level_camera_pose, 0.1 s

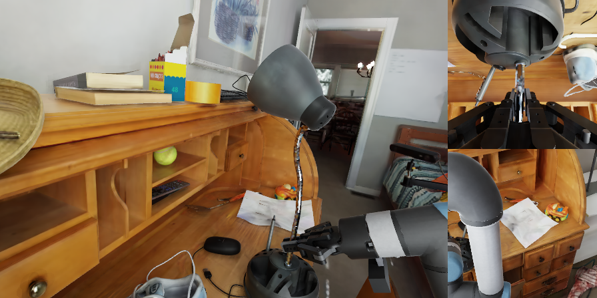R 177 317 449, -74 51 43, -50 0 -87, 11. Camera 645, 2 26 97, 100 -10 0
R544579362426551543450500413011

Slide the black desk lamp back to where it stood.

R548577369415550518480501402000
